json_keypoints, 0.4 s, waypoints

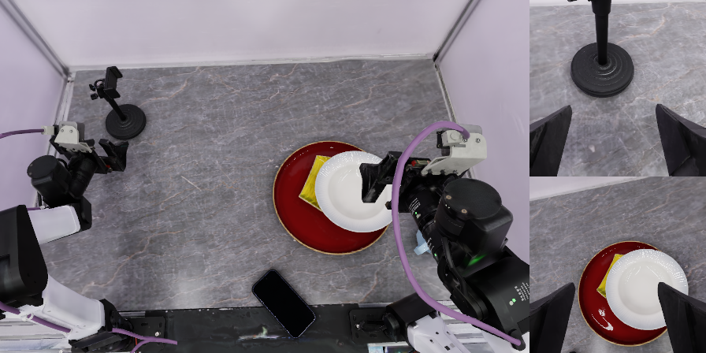R 246 -239 310, 93 11 -34, 2 -97 -24, 86. L 440 366 90, 97 -16 -21, -15 -99 7, 86. Camera 11 -26 848, 39 0 -92, -3 -100 -1
{"right": {"points": [134.5, -252.1, 351.6, 245.2, -188.1, 323.0, 247.6, -290.6, 297.9]}, "left": {"points": [324.5, 384.9, 114.6, 432.5, 313.6, 93.4, 448.2, 417.7, 86.0]}}

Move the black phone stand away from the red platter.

{"right": {"points": [134.5, -252.1, 351.7, 245.2, -188.1, 323.1, 247.7, -290.6, 297.9]}, "left": {"points": [352.4, 387.0, 116.0, 463.1, 317.6, 105.1, 478.1, 422.1, 104.2]}}
